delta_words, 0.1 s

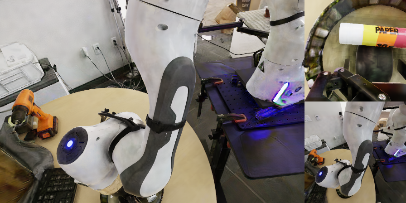R -138 592 186, 11 99 7, 55 0 -84, 84. Camera 616, -9 70 71, 99 12 0

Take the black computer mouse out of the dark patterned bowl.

R up 2 tipaway 0 close 39
